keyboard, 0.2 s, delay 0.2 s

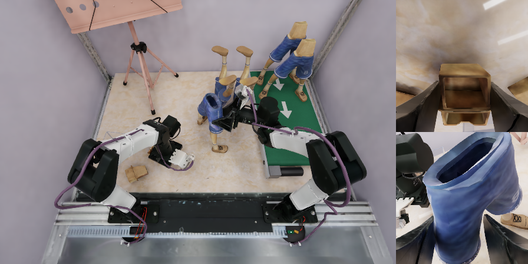R 50 661 446, -96 0 29, 28 27 92, 58. L -189 825 359, 2 100 0, -46 1 -89, 57. Camera 860, -3 87 50, 100 4 0

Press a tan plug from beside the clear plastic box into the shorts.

R> x41 L> d25 r42 w30 i5 q10 l12 x41
